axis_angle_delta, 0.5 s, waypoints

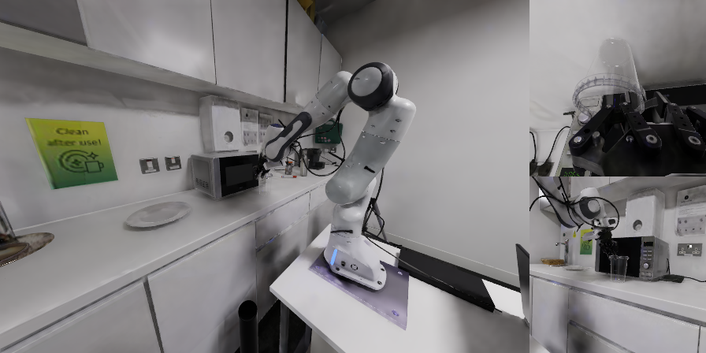R 520 -11 124, 47 -10 -88, 20 98 -1, 40. Camera -139 627 353, 67 -70 -24, -72 -69 0

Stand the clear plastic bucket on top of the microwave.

position: 1.1 -0.2 -0.6; rotation: 0.31 -0.95 -0.05 1.1; gripper: 4.0
